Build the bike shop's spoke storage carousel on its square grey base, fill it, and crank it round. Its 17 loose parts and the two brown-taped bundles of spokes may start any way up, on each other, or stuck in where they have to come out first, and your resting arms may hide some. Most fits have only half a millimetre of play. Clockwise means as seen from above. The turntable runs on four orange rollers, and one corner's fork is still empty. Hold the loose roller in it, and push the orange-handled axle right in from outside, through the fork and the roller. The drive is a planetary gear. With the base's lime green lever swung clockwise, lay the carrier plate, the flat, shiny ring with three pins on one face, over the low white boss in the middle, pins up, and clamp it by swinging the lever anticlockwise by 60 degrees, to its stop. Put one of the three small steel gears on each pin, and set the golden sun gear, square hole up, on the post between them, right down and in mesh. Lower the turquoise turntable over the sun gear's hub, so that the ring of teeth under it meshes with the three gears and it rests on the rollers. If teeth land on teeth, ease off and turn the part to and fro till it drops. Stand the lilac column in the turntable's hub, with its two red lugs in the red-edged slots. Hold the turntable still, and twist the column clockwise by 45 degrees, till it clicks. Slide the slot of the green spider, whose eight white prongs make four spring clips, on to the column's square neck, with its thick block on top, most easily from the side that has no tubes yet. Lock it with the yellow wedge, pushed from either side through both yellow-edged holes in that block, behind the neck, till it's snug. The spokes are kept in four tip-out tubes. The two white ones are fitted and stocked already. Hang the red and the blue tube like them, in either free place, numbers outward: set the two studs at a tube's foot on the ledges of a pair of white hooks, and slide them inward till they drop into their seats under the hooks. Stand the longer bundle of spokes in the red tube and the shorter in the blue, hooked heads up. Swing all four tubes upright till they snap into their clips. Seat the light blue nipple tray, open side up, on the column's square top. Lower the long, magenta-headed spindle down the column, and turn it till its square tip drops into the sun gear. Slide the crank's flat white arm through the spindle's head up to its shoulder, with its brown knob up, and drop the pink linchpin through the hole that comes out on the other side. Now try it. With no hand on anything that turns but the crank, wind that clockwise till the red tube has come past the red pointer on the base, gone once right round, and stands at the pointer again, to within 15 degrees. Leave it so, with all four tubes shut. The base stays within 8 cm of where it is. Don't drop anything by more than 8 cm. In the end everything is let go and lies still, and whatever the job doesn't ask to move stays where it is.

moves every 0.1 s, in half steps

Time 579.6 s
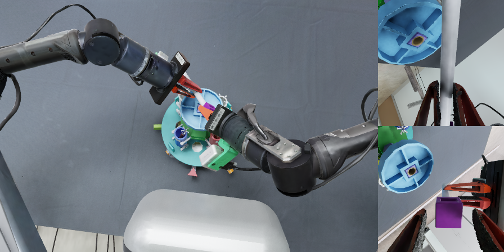C575 R512666305453566558427434517041 L506678317572567485560450562012

R497506504
R496506502
R497506504
R495506505
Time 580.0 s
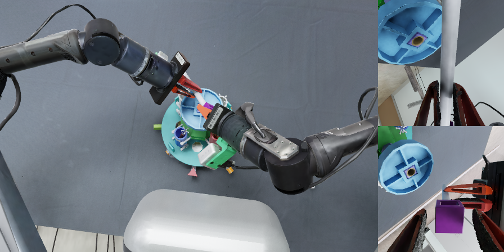C575 R511667306453566558427434517041 L506678317572567485560450562012

R495506505
R496506502
R496508502
R497506504
